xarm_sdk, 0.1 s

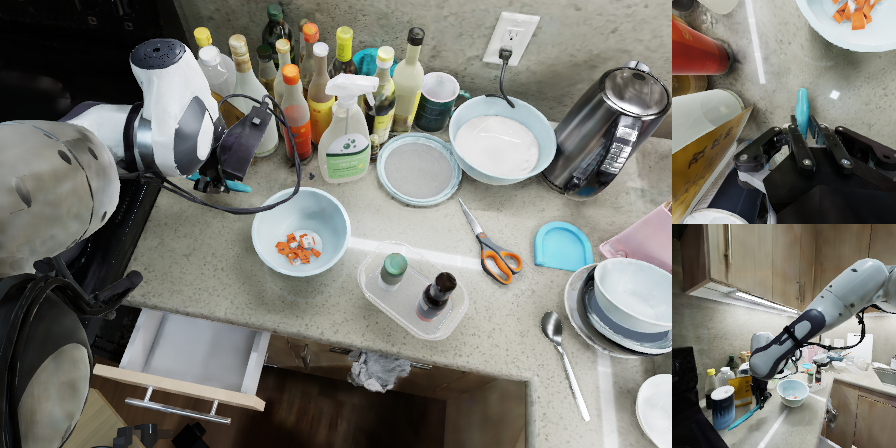R 580 384 63, 7 0 -100, -92 -39 -6, 20. Camera 364 -84 805, 35 29 -89, 65 -76 1
arm.set_servo_cartesian([580.3, 383.7, 62.7, -176.6, -1.7, -66.9])
arm.set_gripper_position(201)

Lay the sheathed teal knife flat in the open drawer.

arm.set_servo_cartesian([569.5, 375.9, 74.3, -177.8, -1.9, -67.0])
arm.set_gripper_position(4)
